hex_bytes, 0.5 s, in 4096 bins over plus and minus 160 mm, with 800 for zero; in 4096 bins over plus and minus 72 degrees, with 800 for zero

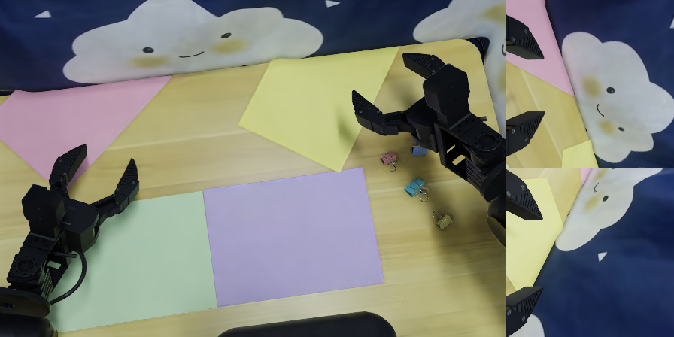R 203 872 352, -46 57 68, 81 -5 59, 98. L -242 926 228, 23 49 84, 96 3 -28, 79. Camera 1018, 0 98 22, 100 0 0

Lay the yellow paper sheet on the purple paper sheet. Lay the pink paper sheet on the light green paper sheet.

73E77D81897C7CE66F3797B7730A5E69A68D8FC929
